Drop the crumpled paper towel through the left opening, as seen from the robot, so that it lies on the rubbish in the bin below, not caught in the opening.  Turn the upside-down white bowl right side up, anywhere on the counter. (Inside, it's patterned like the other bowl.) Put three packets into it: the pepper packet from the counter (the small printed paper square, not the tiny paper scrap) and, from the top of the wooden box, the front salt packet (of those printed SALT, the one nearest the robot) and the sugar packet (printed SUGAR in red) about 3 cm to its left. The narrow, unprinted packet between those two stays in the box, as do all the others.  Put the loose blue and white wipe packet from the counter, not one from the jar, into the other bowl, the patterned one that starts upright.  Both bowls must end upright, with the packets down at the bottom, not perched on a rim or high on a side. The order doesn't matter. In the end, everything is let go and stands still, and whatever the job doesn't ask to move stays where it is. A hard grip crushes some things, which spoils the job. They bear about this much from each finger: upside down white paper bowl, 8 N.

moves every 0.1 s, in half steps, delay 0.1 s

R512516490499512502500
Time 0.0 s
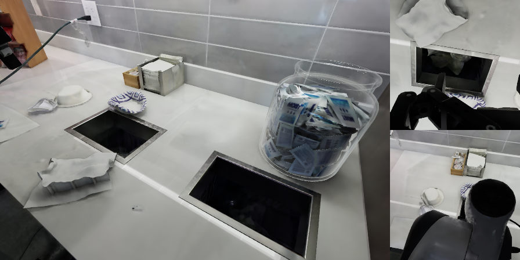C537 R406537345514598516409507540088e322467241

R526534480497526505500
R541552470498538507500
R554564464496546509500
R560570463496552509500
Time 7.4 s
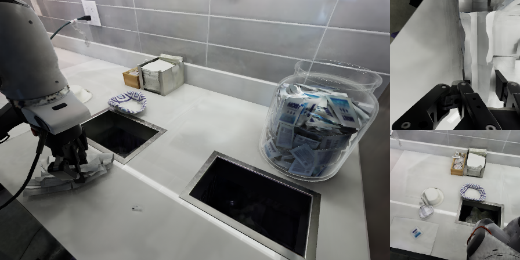C537 R436593324500600500483500598034e358450284

R504502499
hold
hold
hold
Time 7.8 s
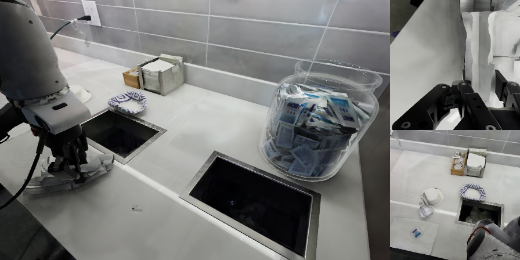C537 R436593324500600500482500598033e358450284

hold
hold
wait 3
R502470501500504500490
R502440501500508500490
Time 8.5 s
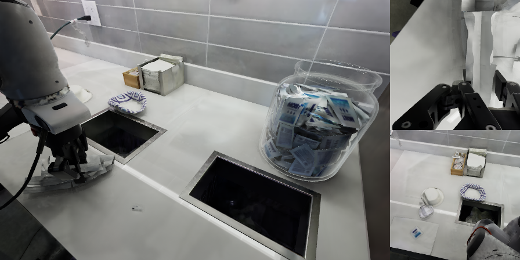C537 R436593324500600500482500598033e358450284

R504410524500520500490
R504388545500532500490
R503412572500538500490
R502444589500538500490
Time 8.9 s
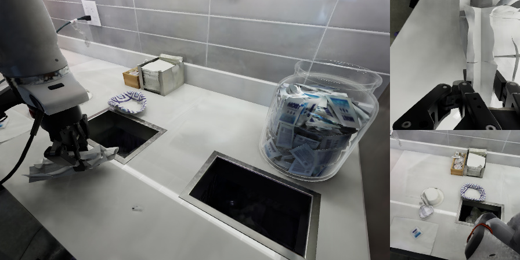C537 R438583327501600500492500600032e353449282

R499478594501536502490
R500500599502538506490
R502512605502540508490
R506516604502538508490
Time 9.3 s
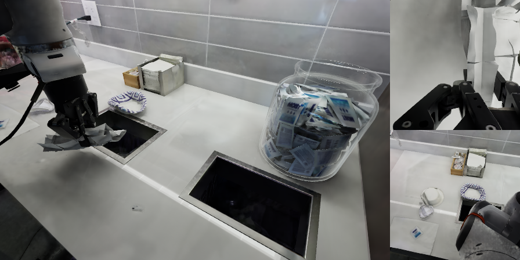C537 R439577339504600500510500599031e353449283

R508516610502538508490
R509516614502540508490
R508516612502538508490
R506532606502538508490
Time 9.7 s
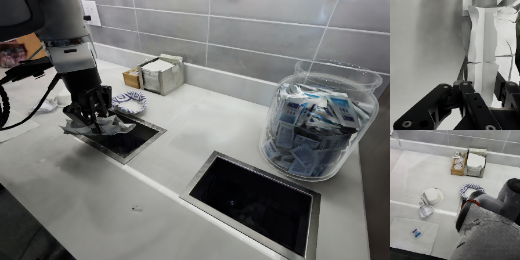C537 R441578352504600499529499596031e359450290

R504546598502538508490
R503548580502532508490
R502556560502524508490
R503558543504518505490
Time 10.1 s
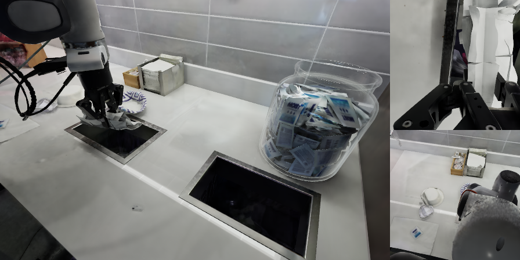C537 R442582363502600499544500590030e367452297

R502556531503514503490
R499546525503510503490
R498538521503506503490
R498530521502506501490
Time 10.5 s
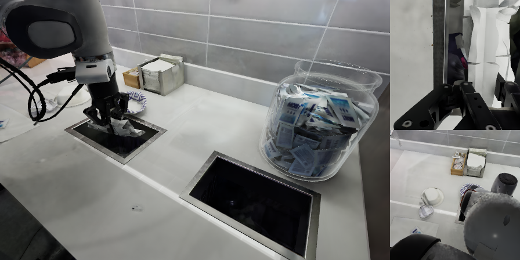C537 R443590365501600499550501587030e372454301

R497526519502506501490
R497526519
R497526518
R498526517
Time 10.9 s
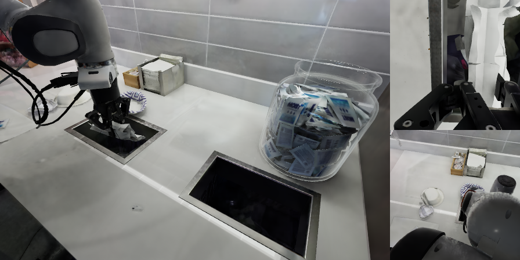C537 R443593366500600499551501586029e374455303

R498524517502504501490
R498518515
R498512515
R498508515502502499540
